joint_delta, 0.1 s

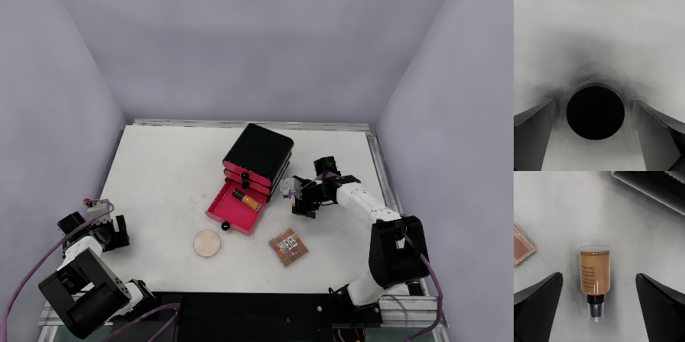R joints 13 95 61 -36 -31 -72, 332 -171 78, 19 58 -80, 98 -5 19, 70. L joints 44 76 27 -11 17 25, 209 464 22, 56 14 -81, 26 -97 1, 79. Camera -99 0 938, 55 -2 -84, 0 -100 3

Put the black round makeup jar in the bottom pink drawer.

R500500500500500500501 L500500500500501500497
